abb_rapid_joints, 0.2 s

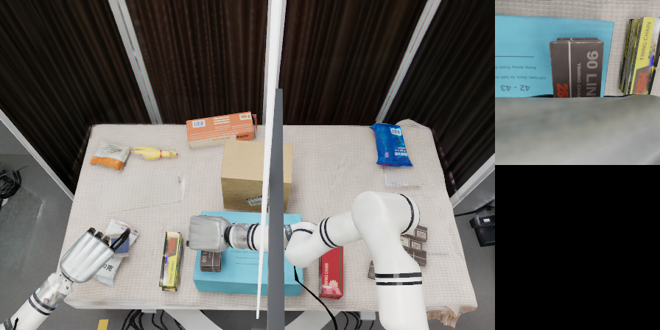R joints 101 -79 3 -98 -53 27 -47, 323 130 168, 0 0 -100, 0 100 0, 47, tips -19 87 125, -34 125 144, -31 76 88, -43 78 70, -59 76 60. L joints 9 -88 -57 -47 -15 -95 170, 300 362 207, 56 -34 -76, 43 -66 61, 87, tips 2 72 139, 15 145 149, 19 75 87, 34 77 76, 49 78 63. Camera -33 17 1200, 49 2 -87, 3 -100 -1
T_ROB_R: MoveAbsJ [100.7,-78.6,3.0,-98.4,-53.2,27.2,-47.2], vmax, fine, tool0;
T_ROB_R: g_MoveTo 46.6;
T_ROB_R: Set_thumb [-18.8,86.7,124.7];
T_ROB_R: Set_index [-34.0,125.0,144.0];
T_ROB_R: Set_middle [-30.8,75.9,88.5];
T_ROB_R: Set_ring [-42.9,78.0,69.9];
T_ROB_R: Set_little [-58.9,75.9,60.5];
T_ROB_L: MoveAbsJ [8.9,-87.6,-56.6,-47.0,-14.6,-94.8,170.1], vmax, fine, tool0;
T_ROB_L: g_MoveTo 87.1;
T_ROB_L: Set_thumb [2.2,72.1,138.9];
T_ROB_L: Set_index [14.9,144.7,149.3];
T_ROB_L: Set_middle [19.3,75.4,86.9];
T_ROB_L: Set_ring [33.9,76.7,75.5];
T_ROB_L: Set_little [49.0,78.5,62.9];

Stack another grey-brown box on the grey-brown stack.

T_ROB_R: MoveAbsJ [100.0,-79.7,3.0,-97.6,-53.8,27.5,-47.3], vmax, fine, tool0;
T_ROB_R: g_MoveTo 28.1;
T_ROB_R: Set_thumb [-18.9,86.4,125.0];
T_ROB_R: Set_middle [-30.7,75.9,88.4];
T_ROB_L: g_MoveTo 89.8;
T_ROB_L: Set_thumb [2.1,72.7,138.5];
T_ROB_L: Set_index [15.0,143.8,149.4];
T_ROB_L: Set_middle [19.3,75.4,86.8];
